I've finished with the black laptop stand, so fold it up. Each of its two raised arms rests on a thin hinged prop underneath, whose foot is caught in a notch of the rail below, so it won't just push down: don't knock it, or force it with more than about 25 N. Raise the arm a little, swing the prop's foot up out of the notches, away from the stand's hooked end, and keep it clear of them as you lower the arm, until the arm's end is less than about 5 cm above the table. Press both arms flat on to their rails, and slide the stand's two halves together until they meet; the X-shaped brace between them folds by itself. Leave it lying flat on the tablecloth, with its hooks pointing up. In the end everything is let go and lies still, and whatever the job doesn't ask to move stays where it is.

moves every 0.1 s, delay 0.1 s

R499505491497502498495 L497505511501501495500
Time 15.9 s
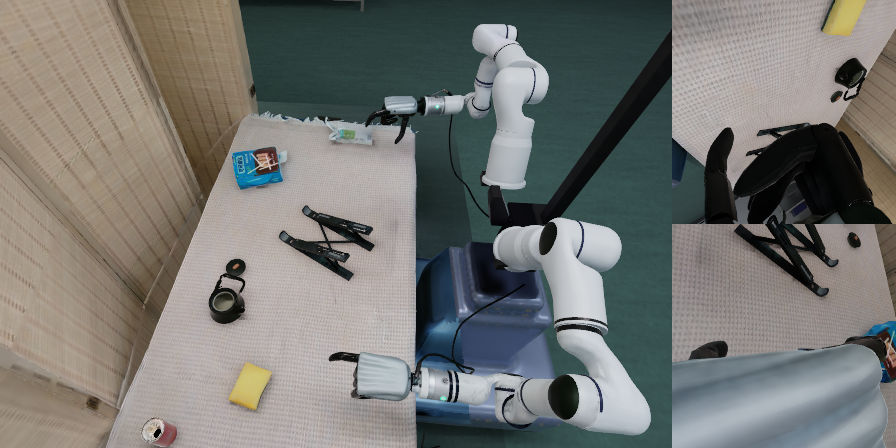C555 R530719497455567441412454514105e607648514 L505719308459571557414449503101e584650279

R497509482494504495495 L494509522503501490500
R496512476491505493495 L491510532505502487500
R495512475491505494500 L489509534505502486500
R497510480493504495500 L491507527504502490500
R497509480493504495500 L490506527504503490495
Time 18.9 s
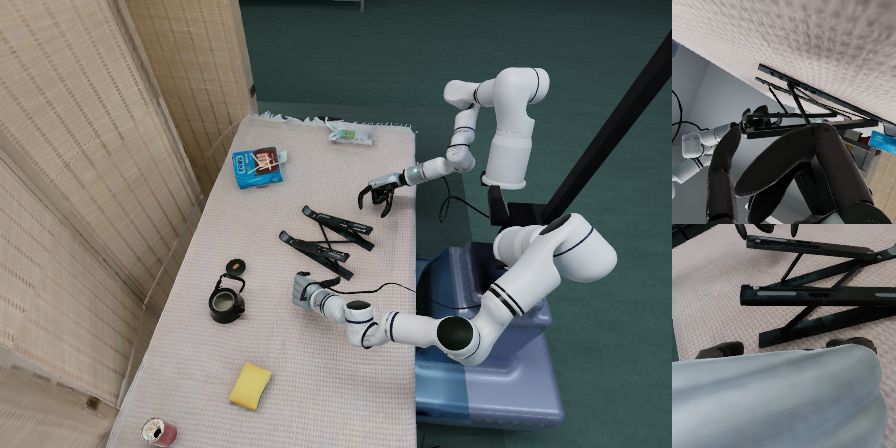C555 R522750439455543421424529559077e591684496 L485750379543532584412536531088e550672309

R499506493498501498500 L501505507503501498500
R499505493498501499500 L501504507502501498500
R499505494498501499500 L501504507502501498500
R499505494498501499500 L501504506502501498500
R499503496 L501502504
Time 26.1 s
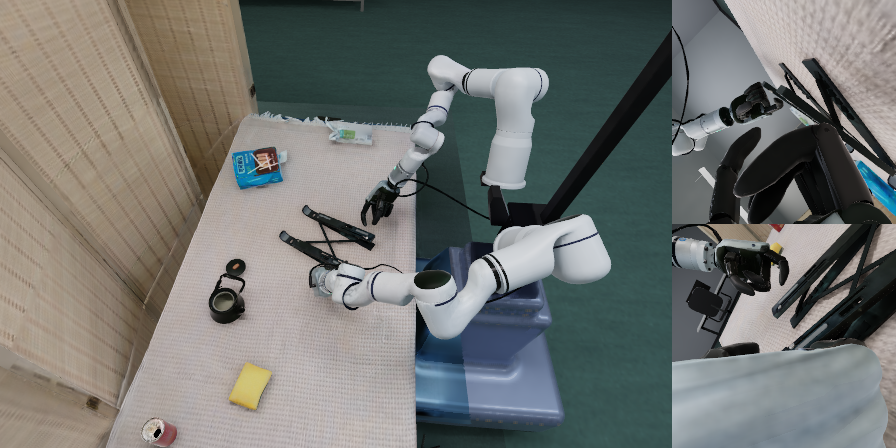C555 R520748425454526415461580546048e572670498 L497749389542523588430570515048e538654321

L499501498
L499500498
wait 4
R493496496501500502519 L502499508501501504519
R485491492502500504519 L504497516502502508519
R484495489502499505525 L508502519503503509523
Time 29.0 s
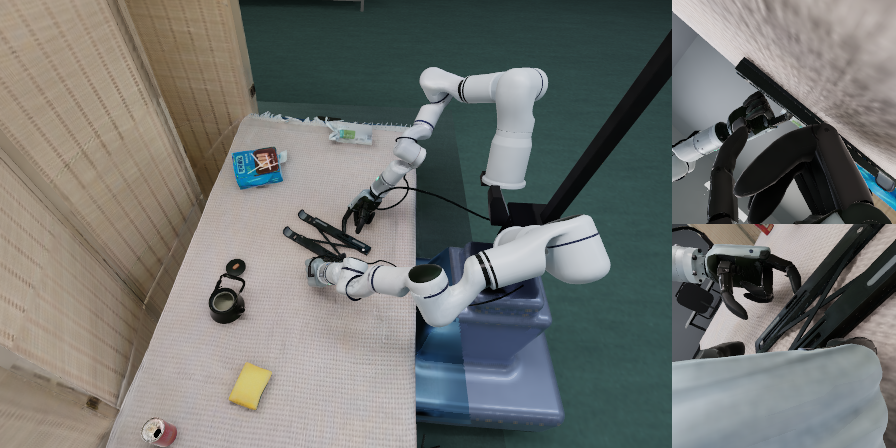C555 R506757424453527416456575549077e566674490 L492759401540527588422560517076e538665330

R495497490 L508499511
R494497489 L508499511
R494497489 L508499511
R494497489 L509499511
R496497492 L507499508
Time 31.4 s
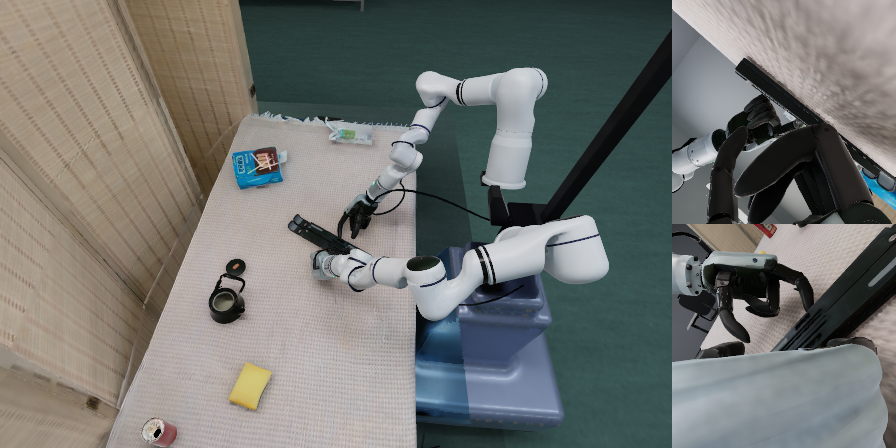C555 R503757419453526416456576548077e564675487 L495758406541527587422560518076e537662332

R504500504 L498500496
R507500509 L494500491
R513490518500500500507 L491491477501499500507
R518483527501501500507 L489482464500498500507
R516482529503502499510 L490479462499498501510
R513482525503502499508 L494480468499499501508
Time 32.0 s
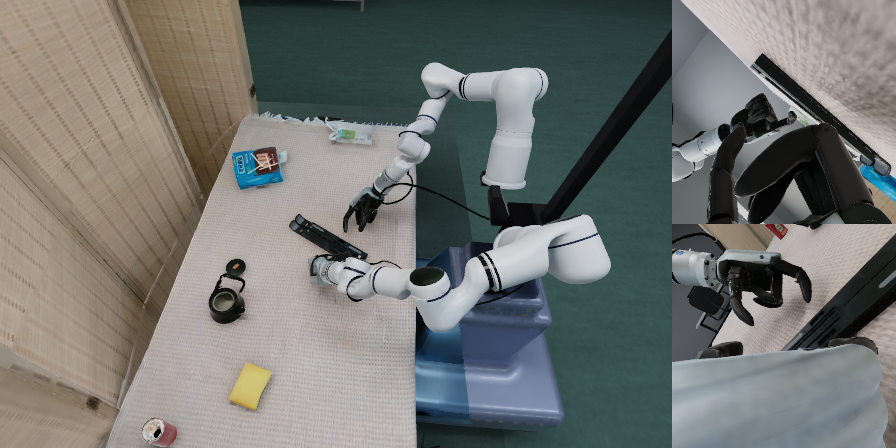C555 R509750424454524415455576546083e568671494 L494752397542526587423561520083e538660324

R512480521502502499510 L498482470499499500510
R513481521502502499508 L497482469499499500508
R511481519502501499508 L498481470499499500508
R509481517502501499506 L498480472500499500506
R508481516502502499506 L498480472500499501506
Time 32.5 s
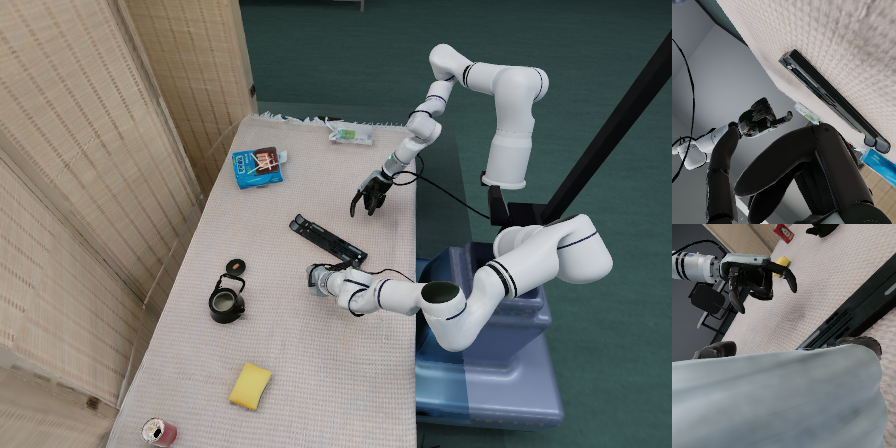C555 R514739429454524414455576546093e571663501 L495744386543525587423561520093e540652314

R508481515501502499505 L498480472
R505490512 L497488481
R502499510 L497497490
R501504507 L498501495
R501504508 L497501495
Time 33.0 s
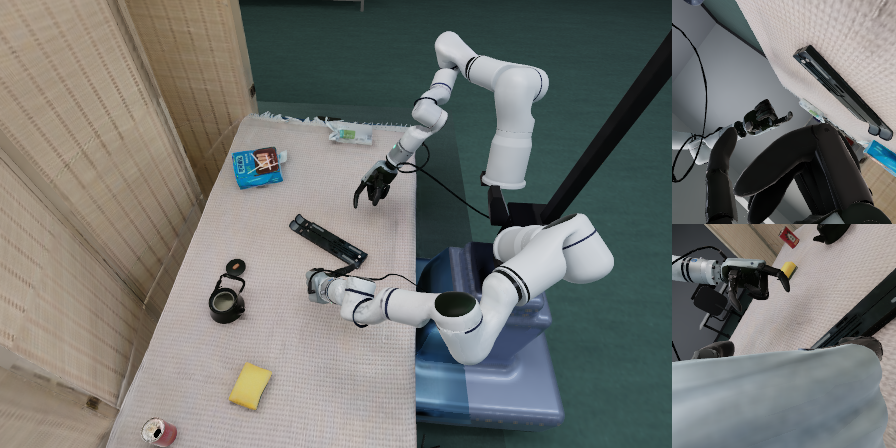C555 R516732431454524415455577546095e573657504 L496737379542525587423561520095e543647307

R501503507 L497501495
R501503506 L496501494
R501503505 L497501495
R501502503 L498501497
R500501503
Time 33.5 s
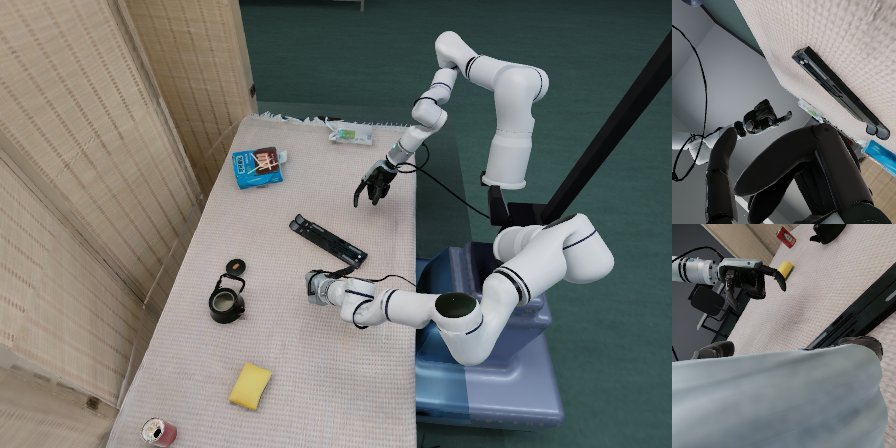C555 R516732433453525415456576547095e573657504 L495737378542526587423561519095e543647307

hold
hold
hold
hold
hold
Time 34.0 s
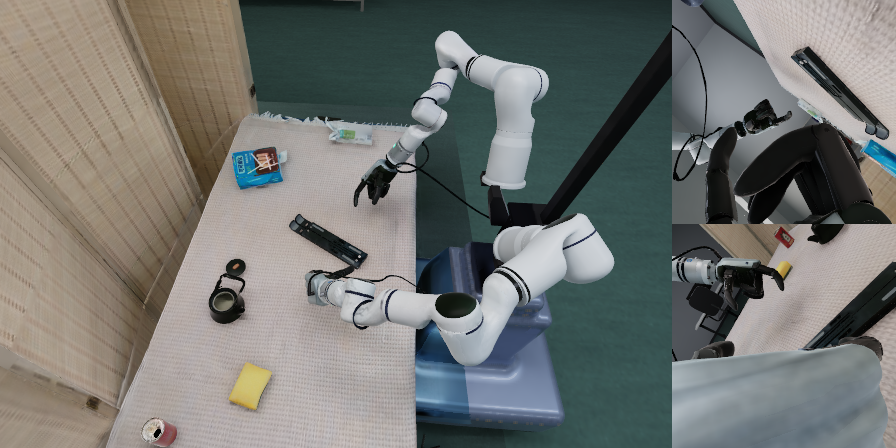C555 R516733433453525415456576547095e573657505 L495737377542526587423561519095e543647307

hold
hold
hold
hold
hold
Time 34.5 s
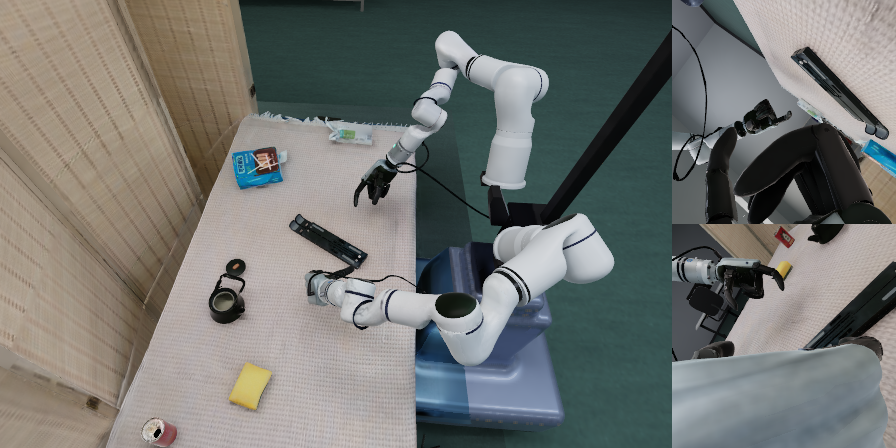C555 R516733433453525415456576547095e573657505 L495737377542526587423561519095e543647307

hold
hold
hold
hold
hold
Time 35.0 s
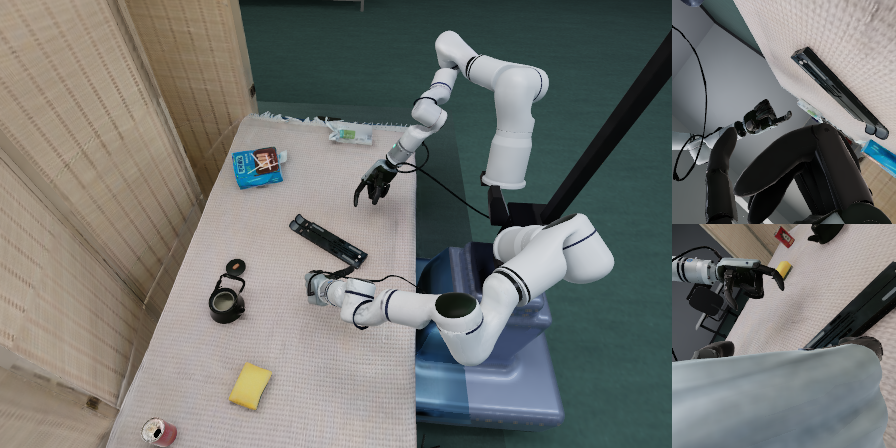C555 R516733433453525415456576547095e573657505 L495737377542526587423561519095e543647307

done
